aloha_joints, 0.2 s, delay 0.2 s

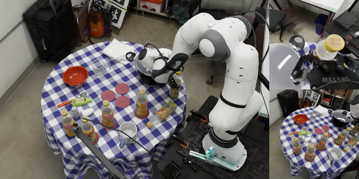R joints -20 16 9 -135 -41 120 -26, 372 -183 116, -44 -47 -77, -74 68 1, 73. Camera -29 715 1276, 38 -48 -79, -78 -63 0
[-0.341, 0.284, 0.161, -2.362, -0.722, 2.096, -0.446, 0.87]

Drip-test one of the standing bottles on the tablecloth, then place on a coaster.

[-0.336, 0.271, 0.153, -2.373, -0.722, 2.099, -0.445, 0.24]
